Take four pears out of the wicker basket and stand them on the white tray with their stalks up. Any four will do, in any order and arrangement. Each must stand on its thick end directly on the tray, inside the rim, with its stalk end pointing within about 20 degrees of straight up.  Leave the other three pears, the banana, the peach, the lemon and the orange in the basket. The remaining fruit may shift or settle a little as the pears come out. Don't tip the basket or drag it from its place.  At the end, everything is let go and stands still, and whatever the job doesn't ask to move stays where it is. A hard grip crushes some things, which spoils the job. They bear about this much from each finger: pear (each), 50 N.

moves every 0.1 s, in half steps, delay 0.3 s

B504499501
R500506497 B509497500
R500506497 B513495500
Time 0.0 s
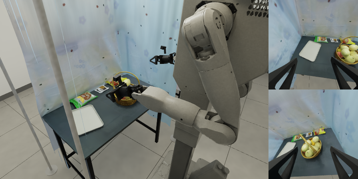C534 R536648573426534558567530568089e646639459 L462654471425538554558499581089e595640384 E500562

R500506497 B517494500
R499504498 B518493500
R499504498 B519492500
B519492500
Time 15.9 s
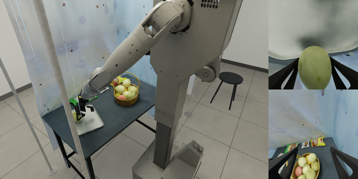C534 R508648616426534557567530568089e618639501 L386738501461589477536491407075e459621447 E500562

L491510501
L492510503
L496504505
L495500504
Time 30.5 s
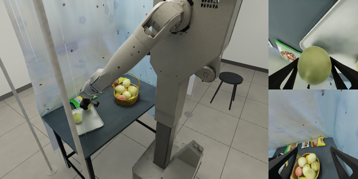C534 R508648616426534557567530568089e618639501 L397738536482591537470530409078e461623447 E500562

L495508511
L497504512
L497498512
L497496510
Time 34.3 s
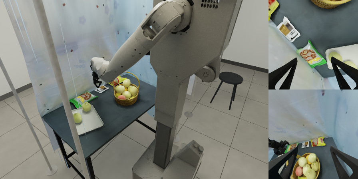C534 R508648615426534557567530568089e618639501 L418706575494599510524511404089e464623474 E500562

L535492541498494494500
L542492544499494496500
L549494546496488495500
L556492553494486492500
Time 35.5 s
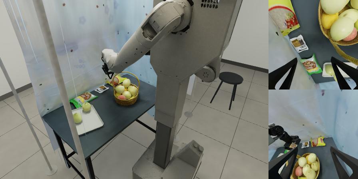C534 R508648616426534557567530568089e618639501 L440701600500600503548503412089e476622499 E500562

L556512516498492497500
L563518508498492497500
L570522501498484497500
L579528497496480498500
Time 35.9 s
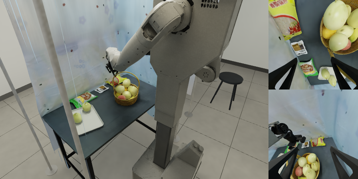C534 R508648616426534557567530568089e618639501 L450701606502600502557501418089e481622504 E500562

L560524498498492497500
L557518493498494497500
L555514487499488498500
L555516484500488500500
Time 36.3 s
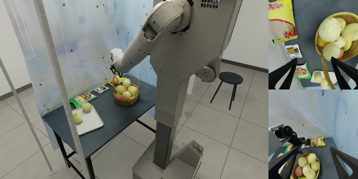C534 R508648616426534557567530568089e618639501 L460705606502600500566499425089e486625504 E500562

L552522479499492498500e512520476
L529518482e503510483
L518516484499496498500
L514512492
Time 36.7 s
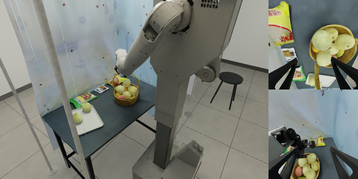C534 R508648616426534557567530568089e618639501 L471705606502600501571499430089e490629502 E500562

L522512493499496498500
L525516489
L523514491
L521512492499498498500
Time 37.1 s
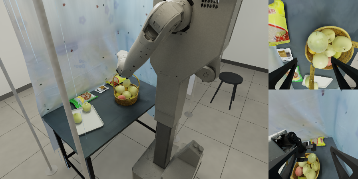C534 R508648616426534557567530568089e618639501 L473708604502600500573499432089e491630500 E500562

L522512493
L520512493
L516508495
L510504497
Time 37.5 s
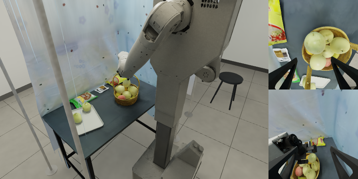C534 R508648616426534557567530568089e618639501 L476710603502600499575498434089e492631499 E500562

L509504499
L509504499
L508504497
L506504498
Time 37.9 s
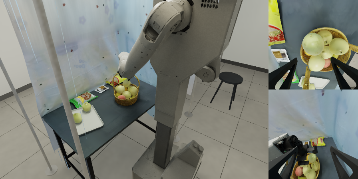C534 R508648616426534557567530568089e618639501 L477710602503600499575497434089e493632498 E500562

hold
hold
hold
hold
hold
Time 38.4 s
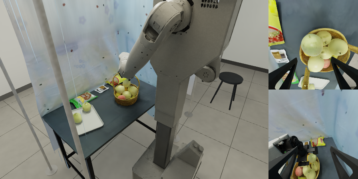C534 R508648616426534557567530568089e618639501 L478711602503600499575497434089e494632499 E500562

L501520509501498502500
L503536515
L511530512
L512526506
L505528506
L501528504
L505522504
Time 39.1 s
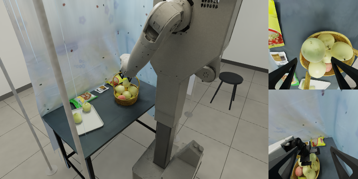C534 R508648616426534557567530568089e618639501 L479716605501600500575499434089e497631502 E500562

L504510505
L504508505
L501512502
L501514502
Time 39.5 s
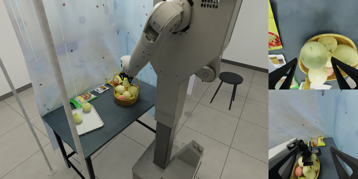C534 R508648616426534557567530568089e618639501 L479721605501600500575499434089e500631505 E500562

L501514502
L502512503
L502506503
hold
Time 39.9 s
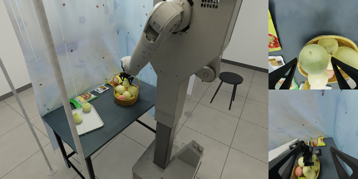C534 R508648616426534557567530568089e618639501 L480723606501600500575499434089e501630507 E500562

L497498502e488496501
L496498501e487496499
L491496501
L494500499
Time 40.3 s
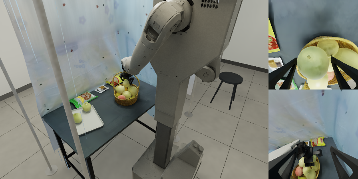C534 R508648616426534557567530568089e618639501 L481725606502600500575498434089e502630508 E500562

hold
hold
hold
hold
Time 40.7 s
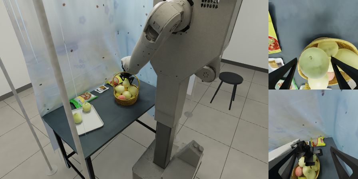C534 R508648616426534557567530568089e618639501 L481724607502600501575499434089e501629508 E500562

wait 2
L502500499500500503494
L502500499500500503494
L503500500500500500488
L501500502500500500488
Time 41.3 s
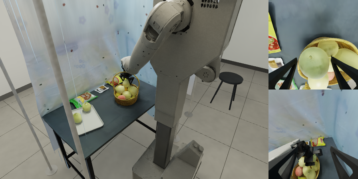C534 R508648616426534557567530568089e618639501 L481724607502600500575499434088e501629508 E500562

L501498502500500500488
L501498502500500500488
L500500500500500500494
L500500500500500500494
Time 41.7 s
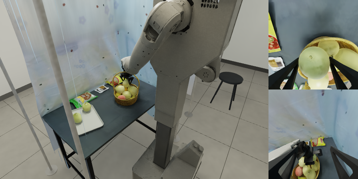C534 R508648616426534557567530568089e618639501 L480724606501600500575499434078e501629508 E500562

L494478505502498499494
L488458511502496499504
L464448519506488498500
L440446529510482500500
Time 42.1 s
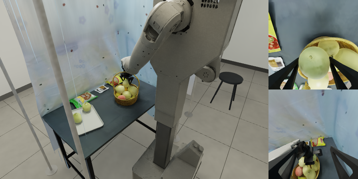C534 R508648616426534557567530568089e618639501 L480724606501600500575499434077e500629508 E500562

L426450527512480499500
L423458519512482499500
L429466512510484500500
L431472504508484501500
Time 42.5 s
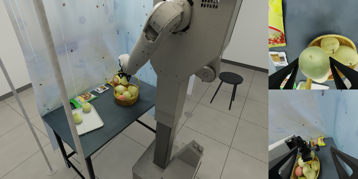C534 R508648616426534557567530568089e618639501 L474717608504600503581499441077e497629507 E500562

L431470501510484500500
L427468502510484500500
L452476505507490500500
L450478499507488500500
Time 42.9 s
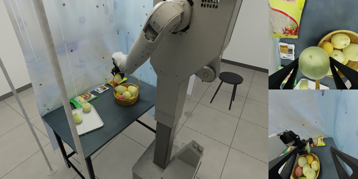C534 R508648616426534557567530568089e618639501 L460712609503599509587502452077e492627506 E500562

L440478489509484499500
L431476486510482500500
L450484489507490502500
L453490480507488502500
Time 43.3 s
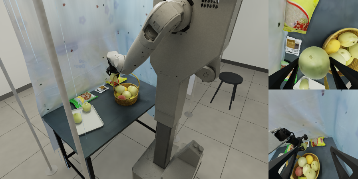C534 R508648616426534557567530568089e618639501 L449708609503599515592503460077e488627504 E500562

L448490473511482502500
L442488471514480502500
L447500455512478503500
L448506442512476503500
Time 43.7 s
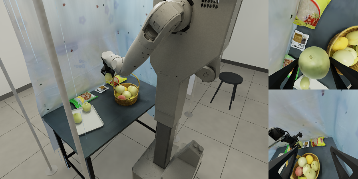C534 R508648616426534557567530568089e618639501 L438705605500598520595506470077e485628499 E500562

L458508442514478502500
L472518438513480501500
L476518436512480503500
L480518435512480503500
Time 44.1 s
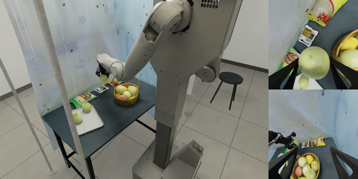C534 R508648616426534557567530568089e618639501 L427704597494595530598511486077e486633490 E500562

L483516436514480505500
L484516435514480505500e556532454
L489516434514480505500e561530458
L498512460507488502500
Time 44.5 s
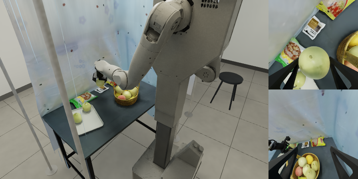C534 R508648616426534557567530568089e618639501 L421709583487592536599513503077e492639478 E500562

L504510465507492502500
L495504459514488505500
L482506439514480509500
L494512455505488504500e543512484
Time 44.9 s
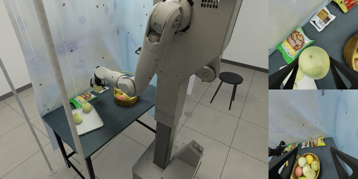C534 R508648615426534557567530568089e618639501 L418713570479590539597516516077e501644470 E500562

L503516456507490502500e544512485
L496506454514486505500
L493502446516482508500
L498508460508488504500
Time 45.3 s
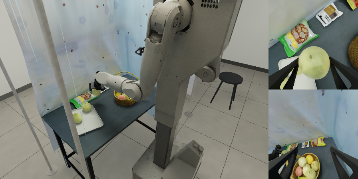C534 R508648615426534557567530568089e618639501 L415715559472586542595518527077e509647464 E500562

L501510460507488502500
L492506451512484506500
L486504441514480509500
L497508458508488504500
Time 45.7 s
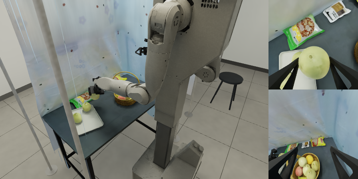C534 R507648615426534557566530568089e618639501 L414718549465583544591519538077e518649460 E500562

L502512459508488504500
L493508453513484508500
L488506447514480509500
L491516440514476509500
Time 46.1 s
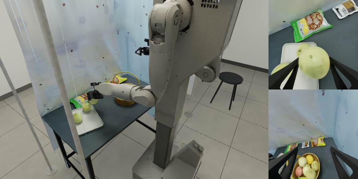C534 R507648615426534557566530568089e618639501 L413721538456578545585519549077e525649457 E500562

L491520440518472511500e533500484
L497516462512482506500e519500481
L500524473511484505500
L482522469515478511500
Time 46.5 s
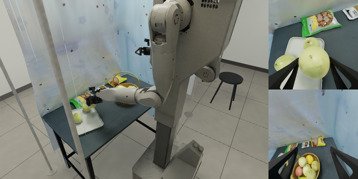C534 R507648615426534557566530568089e618639502 L409722526444570544575519564077e531650456 E500562

L483516473513480511500
L498524494507492503500e491500494
L496520505507496503500e482500489
L488518501
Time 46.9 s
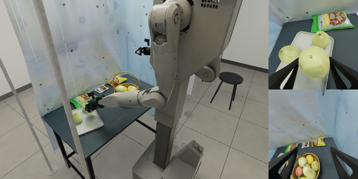C534 R507648615426534557566530568089e618639502 L408728517434564541563517575077e534650455 E500562

L478512486501496504500
L479504491502496506500
L487502502
L492504506e484500492
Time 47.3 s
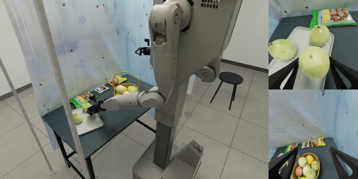C534 R507648615426534557566530568089e618639502 L410735518434563541562514577077e533650455 E500562

L492504506e482500489
L490504503
L484498499
L486494501
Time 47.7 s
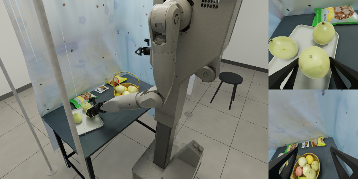C534 R507648615426534557566530568089e618639502 L409737517433562540560515578077e531650455 E500562

L488494501
L491494501
L493494500
L493494500
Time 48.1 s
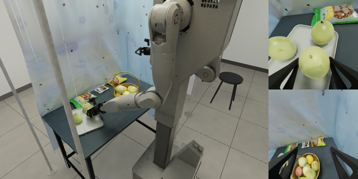C534 R507648615426534557566530568089e618639502 L408738517433561541561515578077e530650454 E500562

L493494500
L493494500
L496494501
L498496501
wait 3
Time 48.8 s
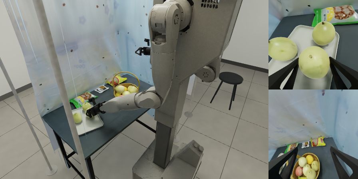C534 R507648615426534557566530568089e618639502 L407738517432561541560515578077e529650454 E500562

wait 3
L508508497499500498514
L515514494499500498514
L526498488500500497510
L534484485
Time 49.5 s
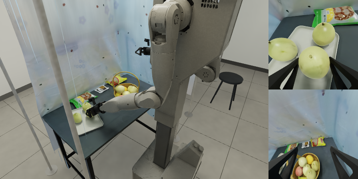C534 R507648615426534557566530568089e618639502 L407738517432561541560515578079e530650454 E500562

L549470479505502486500
L561464478509502479500e552496445
L560458481514504472500e545494443
L561462485516506468500
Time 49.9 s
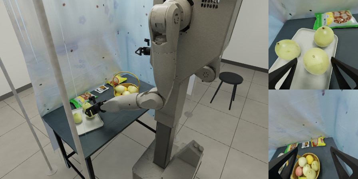C534 R507648615426534557566530568089e618639502 L409733516431560542560514579089e533650451 E500562

L553462488517504465500
L552460497517504465500
L559460509519506464500
L558460512520504466500
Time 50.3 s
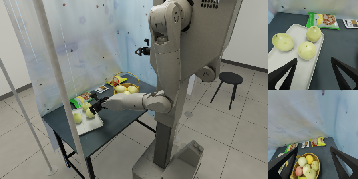C534 R507648615426534557566530568089e618639502 L421723515445566551563492577089e542649443 E500562

L559466517517504465500e515496484
L564474523515504462500e511496487
L567484535513506461500
L564490540512504462500
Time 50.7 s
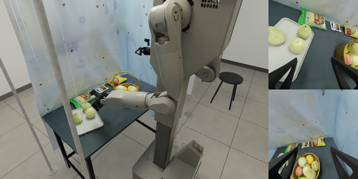C534 R507648615426534557566530568089e618639502 L429712516463569562560467573089e546648440 E500562

L561506547509502464500
L560512558510502466500e499502526
L545512549507502473500e484502499
L542520544500502476500
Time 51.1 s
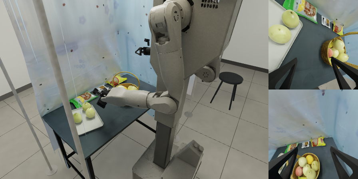C534 R507648615426534557566530568089e618639502 L441709522482570569550446568089e547648440 E500562

L538526539497500475500
L542528544496504474500
L524518527497504485500e450500469
L522514531495504486500
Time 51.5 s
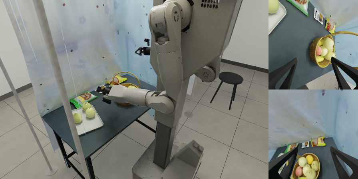C534 R507648615426534557566530568089e618639502 L452709536497568573537433564089e543648440 E500562

L528516539494500482500
L541518557494502477500
L534508547498504484500e464502501
L529506543495504486500e471502514
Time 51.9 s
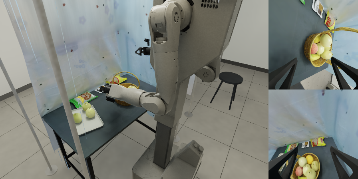C534 R507648615426534557566530568089e618639502 L456712542504570572530431566089e536648437 E500562

L524514540488500484500
L532516554489500478500
L534500554498502484500e471502521
L532496551497504485500e472502526
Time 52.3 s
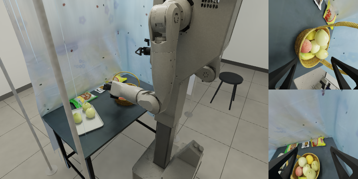C534 R507648615426534557567530568089e618639501 L463713553513571569522430568089e531649441 E500562

L516508533488502484500
L510510535489502481500
L523498548495502484500e470500534
L521498532499504491500e465498503
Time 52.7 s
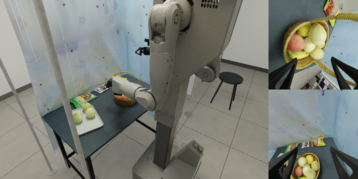C534 R508648615426534557567530568089e618639501 L469713563522573565514432571089e527649448 E500562

L507508512496502495500
L493518500494500495500
L502518506492500493500e460496499
L509510516497502492500e451494491
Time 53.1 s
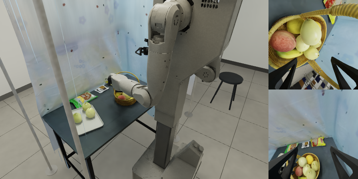C534 R508648615426534557567530568089e618639501 L472711571529572563509432573089e522649454 E500562

L504506512496504495500
L486506505
L498512507496500495500e459494495
L508512507496502495500e451492487
